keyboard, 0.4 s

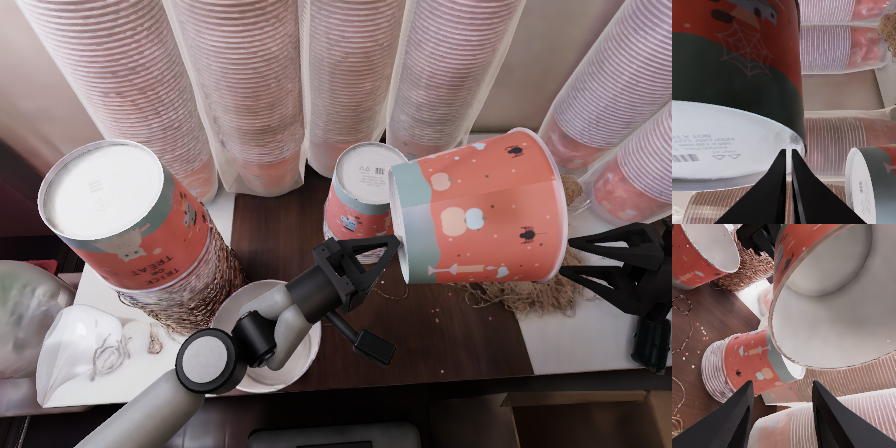R 294 383 162, -93 23 27, -6 -85 52, 37. L 81 405 187, 82 -6 56, 5 100 5, 3. Camera 693, 3 88 47, 100 -4 0

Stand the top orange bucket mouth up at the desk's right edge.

R> z2 L> d1 f1 x3
